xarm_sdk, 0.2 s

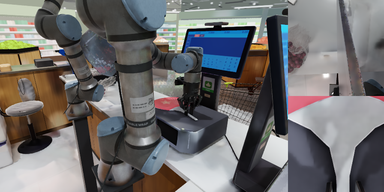R 419 -312 143, 0 0 -100, 98 -20 0, 29. L 254 343 607, 11 2 -99, 3 -100 -2, 24. Camera -193 -830 522, 51 79 -35, 84 -55 -1
right.set_servo_cartesian([419.1, -312.1, 142.9, -179.9, 0.1, 78.5])
right.set_gripper_position(285)
left.set_servo_cartesian([253.5, 343.2, 606.9, -178.9, -6.1, 1.9])
left.set_gripper_position(231)

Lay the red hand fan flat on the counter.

right.set_servo_cartesian([419.6, -311.4, 146.0, -180.6, -0.1, 78.5])
right.set_gripper_position(1)
left.set_gripper_position(3)
